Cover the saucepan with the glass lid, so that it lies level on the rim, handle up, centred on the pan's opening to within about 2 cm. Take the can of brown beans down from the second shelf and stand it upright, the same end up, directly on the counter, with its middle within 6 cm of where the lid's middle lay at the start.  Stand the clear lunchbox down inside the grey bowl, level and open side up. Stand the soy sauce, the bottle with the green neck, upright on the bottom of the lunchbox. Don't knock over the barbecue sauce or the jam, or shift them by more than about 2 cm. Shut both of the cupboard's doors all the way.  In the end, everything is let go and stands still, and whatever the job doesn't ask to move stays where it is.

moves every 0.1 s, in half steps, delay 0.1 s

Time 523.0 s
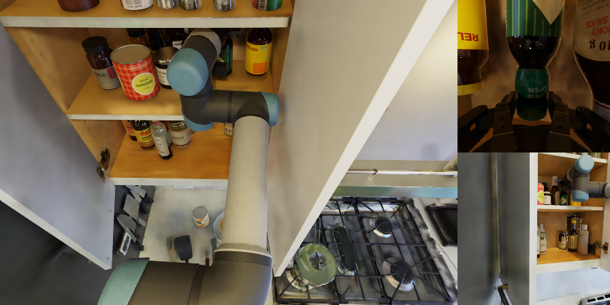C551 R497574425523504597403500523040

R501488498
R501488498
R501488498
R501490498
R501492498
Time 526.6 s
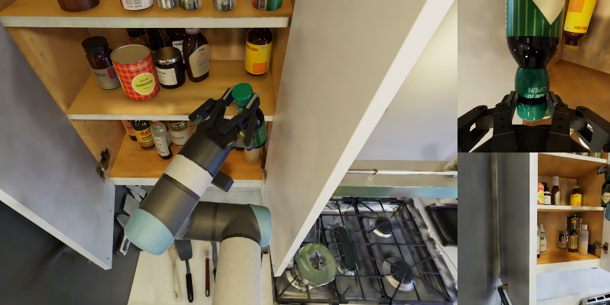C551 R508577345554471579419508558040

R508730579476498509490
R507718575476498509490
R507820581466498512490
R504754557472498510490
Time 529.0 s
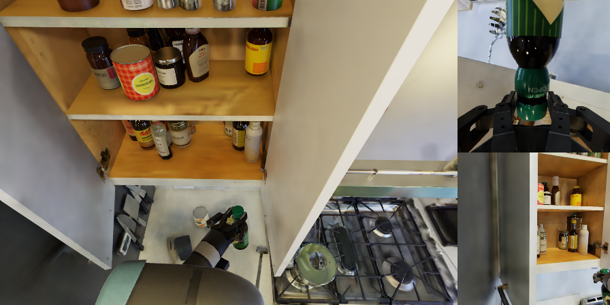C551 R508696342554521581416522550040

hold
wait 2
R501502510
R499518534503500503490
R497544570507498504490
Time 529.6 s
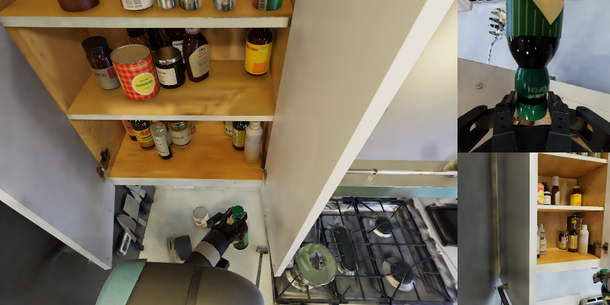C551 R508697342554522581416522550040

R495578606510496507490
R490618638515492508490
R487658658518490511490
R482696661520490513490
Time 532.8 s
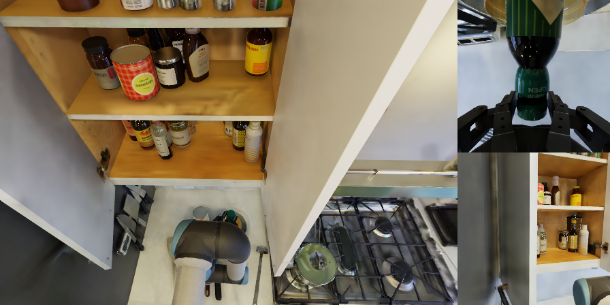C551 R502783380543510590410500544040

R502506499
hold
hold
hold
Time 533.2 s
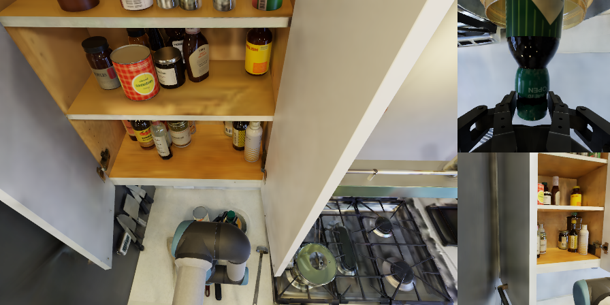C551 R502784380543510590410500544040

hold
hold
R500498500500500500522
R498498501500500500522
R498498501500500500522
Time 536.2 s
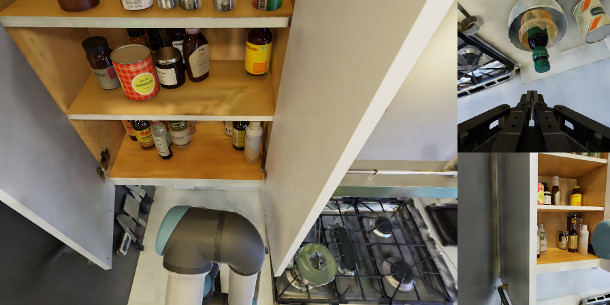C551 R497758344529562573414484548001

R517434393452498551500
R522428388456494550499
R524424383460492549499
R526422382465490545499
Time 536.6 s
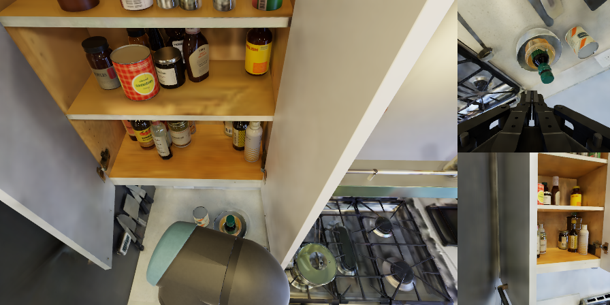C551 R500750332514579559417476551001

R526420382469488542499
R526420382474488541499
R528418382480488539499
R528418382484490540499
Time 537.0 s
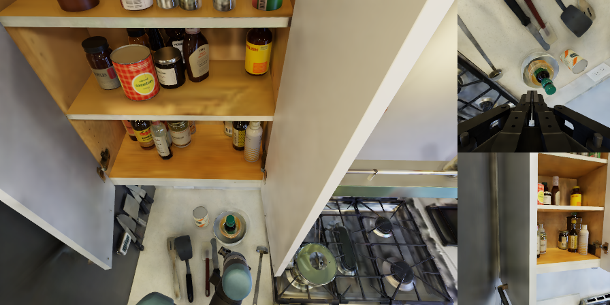C551 R503740318496588547420469551001

R529416383489494541499
R531414383489498543499
R535412384490504545499
R554402384489510547499
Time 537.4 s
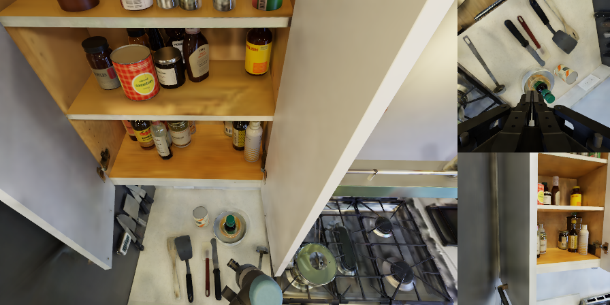C551 R508731304480589541424460551001

R572392383487518548499
R562412411490516536499
R575404414487522535499
R587398419487526533499
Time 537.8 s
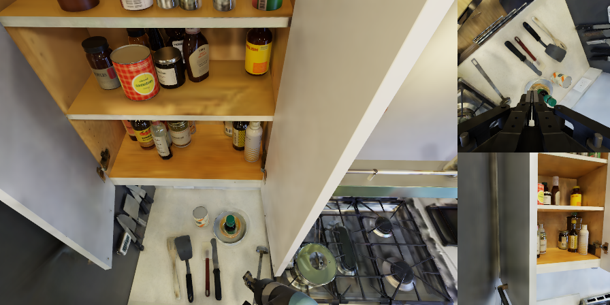C551 R515720291466586537435450558001

R606392421483534534499
R621384423481540535499
R598410443484534525499
R599414461485538527499
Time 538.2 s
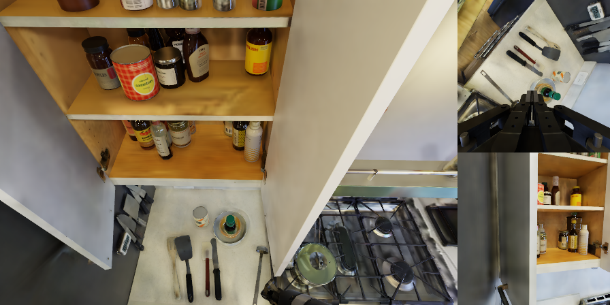C551 R526708282460584537451446569001

R602418477483542528499
R603416504484548532499
R605414524483552534499
R594408558484554538499
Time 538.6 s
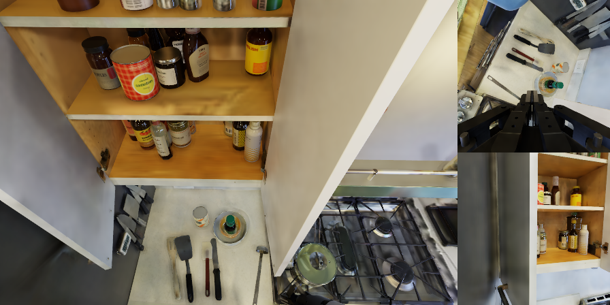C551 R538697279456581538470447579001

R583402586486554539499
R562394615487552543499
R546388637489548543499
R530412610493536533499
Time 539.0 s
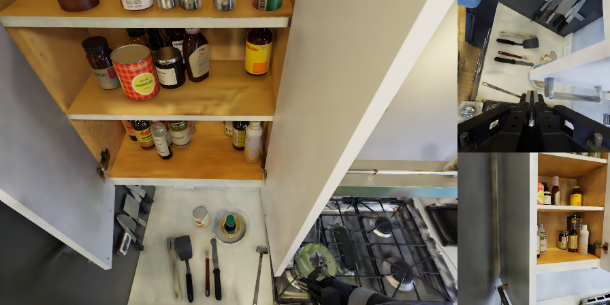C551 R548686288453577544497449586001

R508418606494530529499
R492422602497524526499
R472426583498518521499
R456428565499514517499
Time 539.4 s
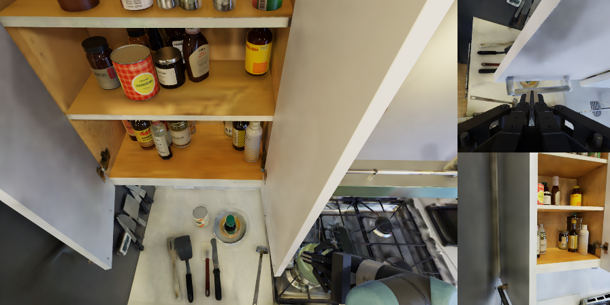C551 R550675301450572548515452587001

R450438542499510511499
R449446525500508508499
R448452515500506506499
R448456509502508506499
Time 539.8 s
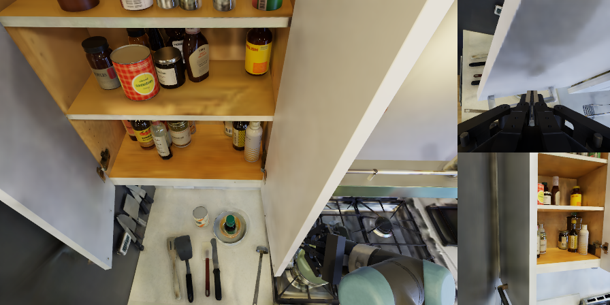C551 R544668307448569551522454586001

R440452509502510506499
R432446511502512508499
R413434517501516510499
R396424524501520512499
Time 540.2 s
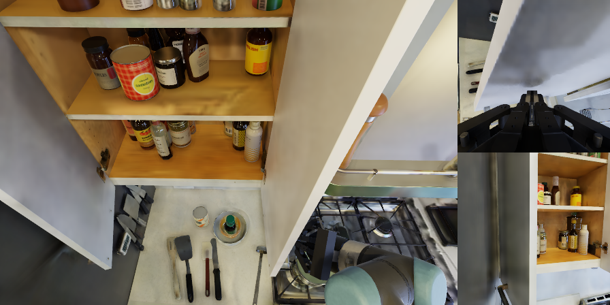C551 R537662308449568553527454585001

R381412536503524516499
R370404546503526518499
R368398561504530520499
R369394571504534522499
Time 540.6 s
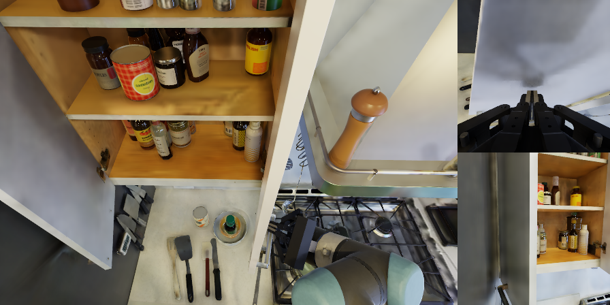C551 R524652312450564558537455581001

R400418558505528517499
R405416567506530519499
R410414576507532519499
R411406594511536518499
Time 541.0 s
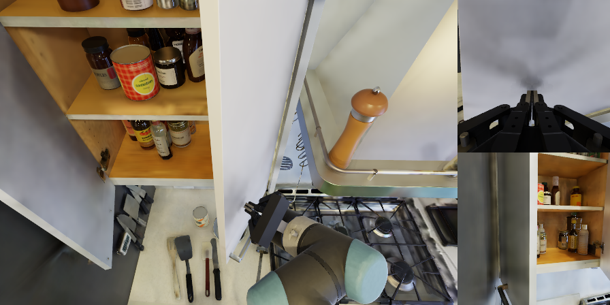C551 R510641320454560565551457575001

R411398611515538516499
R417392624521540515499
R437416597518530511499
R443414604520530513499
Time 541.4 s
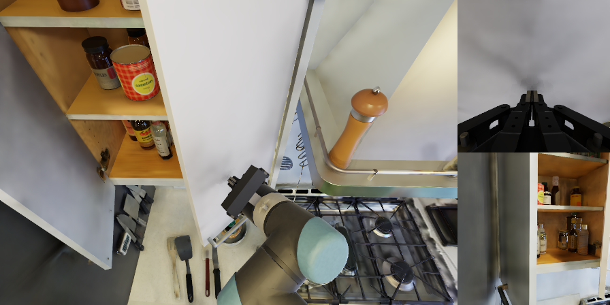C551 R501629332462554575564457564001

R454414609522532512499
R461410624524536512499
R473412622526536511499
R482416618526534509499
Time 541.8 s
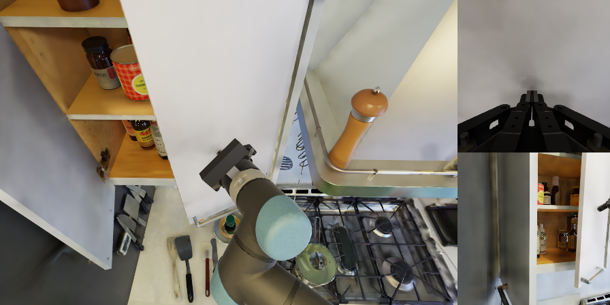C551 R495619345471546584573455551001

R491428598523528508499
R497440584519524507499
R500458558514516504499
R503474539507510502499
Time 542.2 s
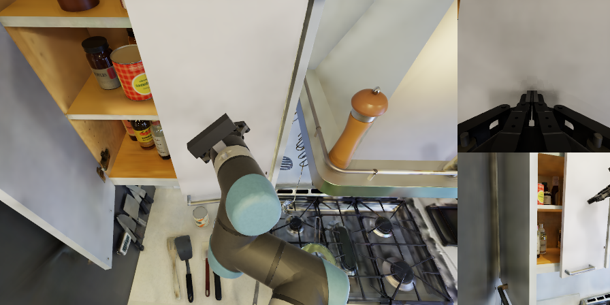C551 R493610357480537591580453536001

R502486522504506501499
R502494514
R502498508
R502498506
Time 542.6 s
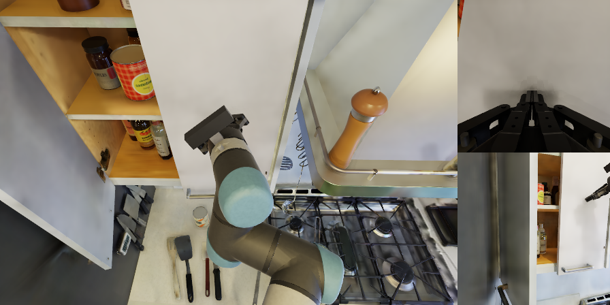C551 R493608360483534592582453533001

R501500504
hold
hold
R501500502
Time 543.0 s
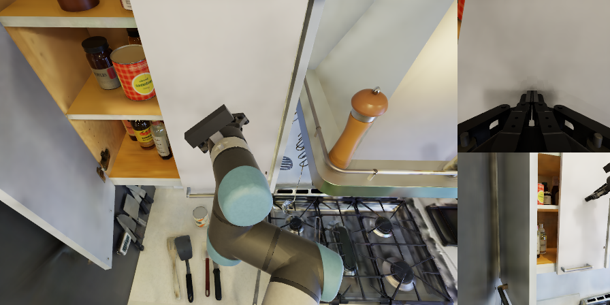C551 R494608361483534593582453532001

hold
hold
R501500502
hold
R501500502
R499500502
R499500504
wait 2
R501500504
hold
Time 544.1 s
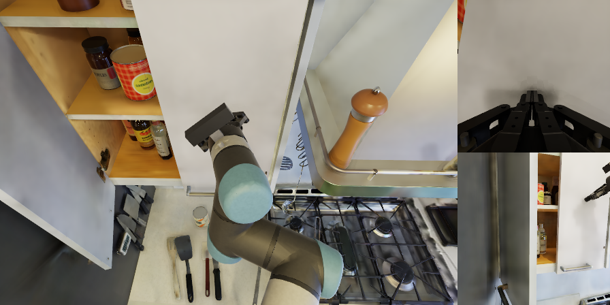C551 R494608362483534592582453532001

R501500504
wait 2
R501500502
R500500500
hold
R499500498
R501500496
R500500494
R500500492
R500500492
R501492481
R500484471
R498464444
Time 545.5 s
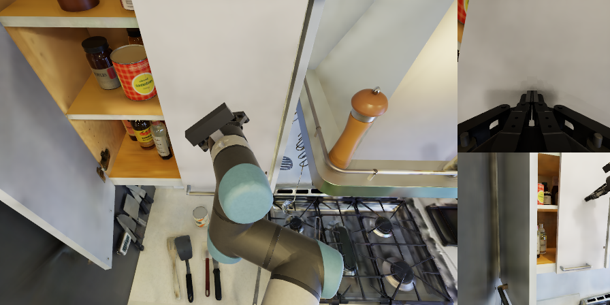C551 R494607361483534592582453532001

R498446421
R497452430
R497464447
R497478468
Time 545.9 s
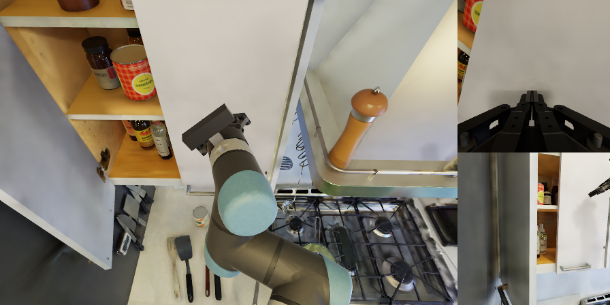C551 R494602355483534592582453532001

R499488482
R499492490
R500496494
hold
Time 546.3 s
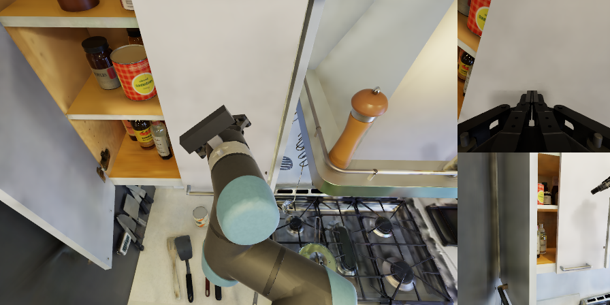C551 R493600352483534592582453532001

hold
hold
R501504502
R501504502
R501504502
R501504502
R501504502
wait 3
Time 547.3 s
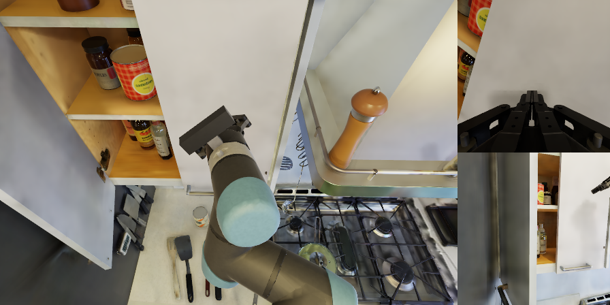C551 R493600351483534593582453532001

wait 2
R490510503499500502499
R469542509495498506499
R434590515489496513499
R390648515483494520499
R342708506476494526499
R363676500479494521499
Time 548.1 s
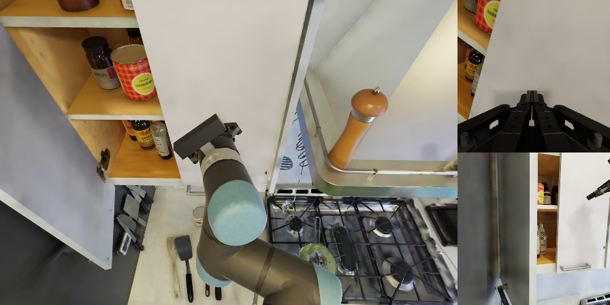C551 R487610353480537591584458535001

R329714478476494524499
R371658477482496518499
R334702446476496519499
R372654452482496516499
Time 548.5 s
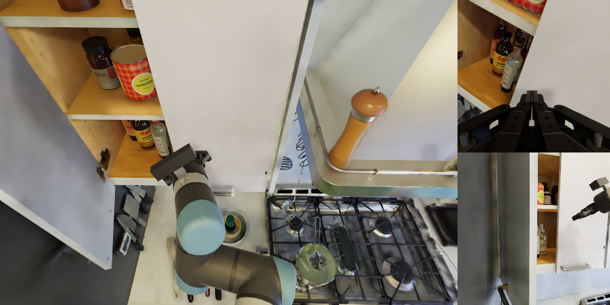C551 R468634352474543586586470541001

R336700414476496517499
R373654426481496514499
R343694383475496515499
R381648403481498512499
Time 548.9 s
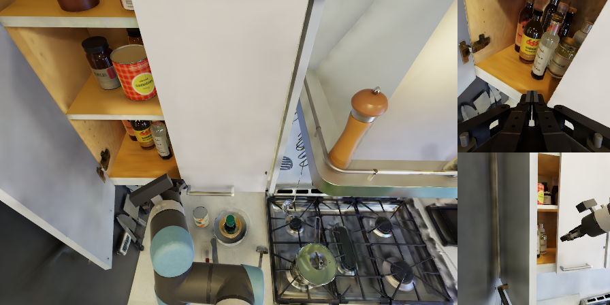C551 R450655344470549582587480544001

R360684355477498513499
R398638384482498509499
R386666337480498510499
R393676302478498511499
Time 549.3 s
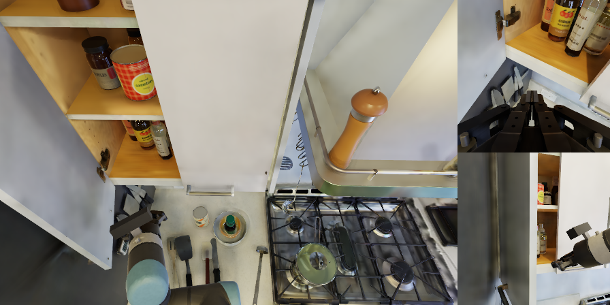C551 R434675330466555577588488547001

R416642333481498507499
R430640314481498507499
R449626315483498505499
R464612325485498504499
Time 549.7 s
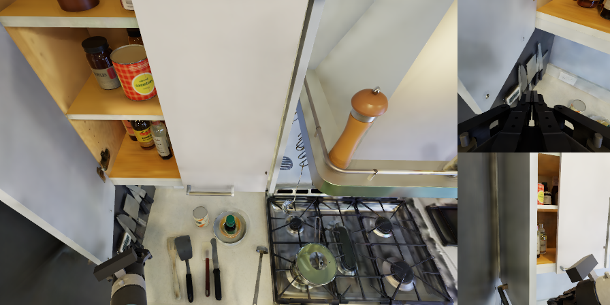C551 R423694308464560572587495548001

R477586357488500503499
R488556401492500502499
R495532441
R497516470
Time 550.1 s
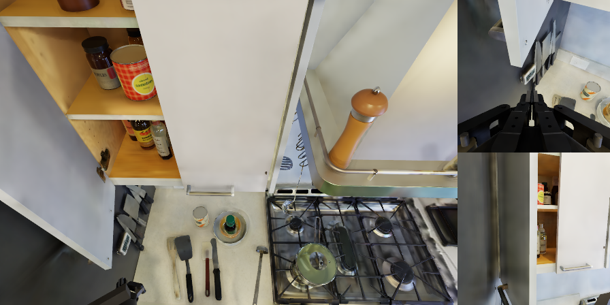C551 R419705290462563568587499549001

R498508486
R498502494
R499500498
hold
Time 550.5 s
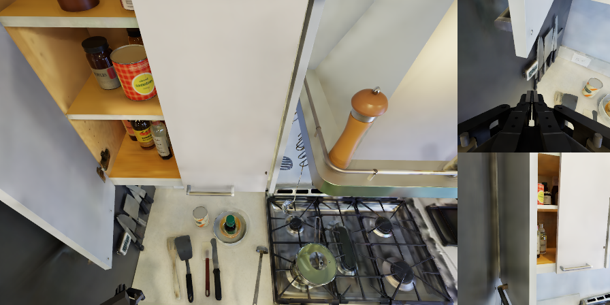C551 R419707288462563568587500549001

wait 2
R493494504507504502499
R485488504514508506499
R473480508526516511499
R463472509537520514499
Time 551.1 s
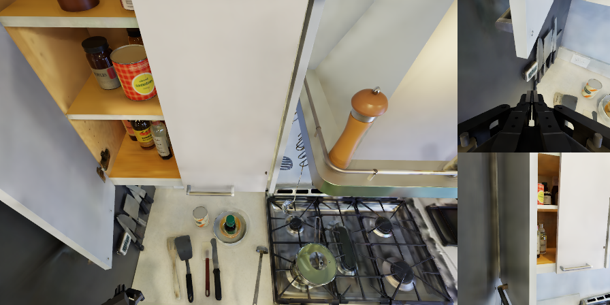C551 R419707288463561570588499548001

R455466509546526516499
R450462508551528519499
R446460507554530522499
R443458506557530523499
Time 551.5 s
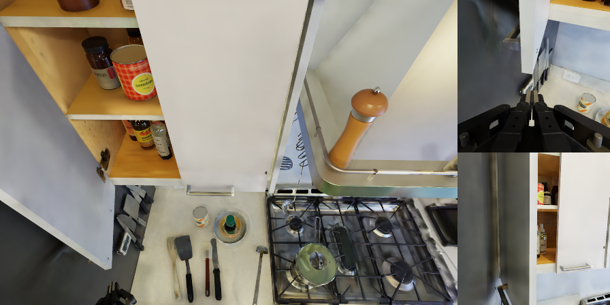C551 R414703289467546583592497538001

R438454510556526521499
R433450513554524522499
R431442535545520518499
R428432554538516516499
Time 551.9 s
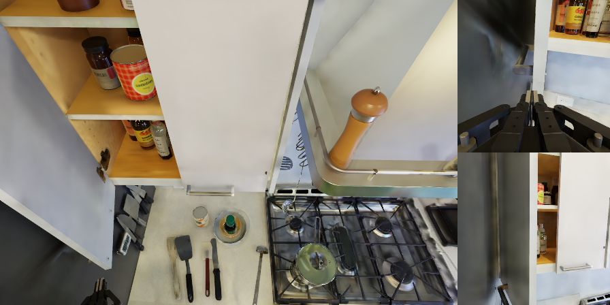C551 R406697291474522594596498527001

R442432567524510510499
R455434575514506506499
R471442573507502504499
R480448568
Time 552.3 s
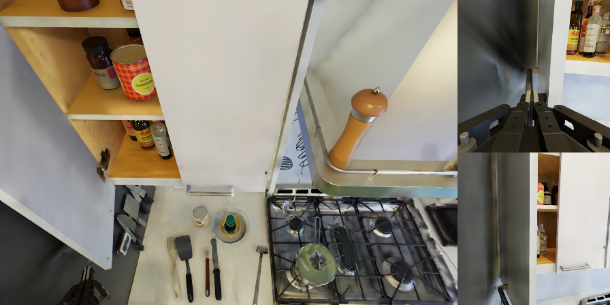C551 R399689298478509597598500522001

R499452554504502501499
R516454541504504501499
R539450533506508500499
R556444528509512502499
